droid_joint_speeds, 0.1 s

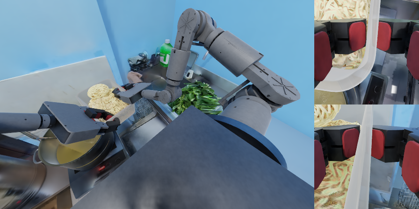R joints 14 82 104 111 -6 -70 -14, 742 -217 373, 91 14 -40, 13 -99 -7, 3. L joints 11 96 123 88 117 109 8, 519 -67 376, 20 -57 -80, -98 -15 -14, 3. Torso joints 513. Base. Head -42 50. Camera 122 -40 876, 48 -44 -76, -67 -74 0

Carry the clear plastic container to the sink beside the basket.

[0.00, 0.00, 0.00, 0.00, 0.00, 0.00, 0.00, 1.00, 0.00, 0.00, 0.00, 0.00, 0.00, 0.00, 0.00, 1.00, 0.000, 0.005, -0.005, -0.09, 0.00, 0.00]
